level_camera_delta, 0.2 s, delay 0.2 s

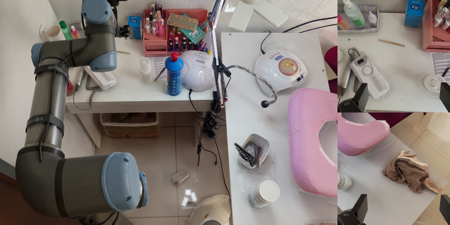R 464 822 -31, 35 88 31, 68 -1 -73, 88. L -198 939 718, -3 91 41, 100 0 6, 88. Camera 1240, 0 91 41, 100 0 0

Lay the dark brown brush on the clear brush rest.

done
